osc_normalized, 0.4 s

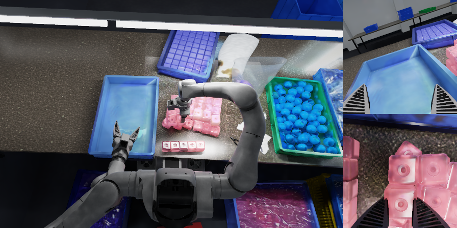R 477 -52 121, 0 0 -100, 99 11 0, 44. L 368 262 222, 93 0 -36, -12 -95 -30, 119. Camera -124 24 1289, 47 -1 -88, 2 -100 2

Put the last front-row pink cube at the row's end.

[-0.038, -0.029, 0.063, 0.000, 0.000, 0.000, 0.43, 0.000, 0.000, 0.000, 0.000, 0.000, 0.000, -0.98]
